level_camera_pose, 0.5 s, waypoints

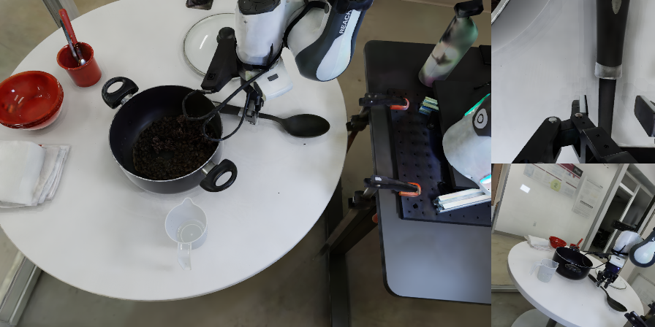R 31 746 519, 2 100 2, 28 -3 96, 51. Camera 775, 0 89 45, 100 0 0
R508687380502600502528497596051

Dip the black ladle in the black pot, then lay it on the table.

R506689379500600500528500596008
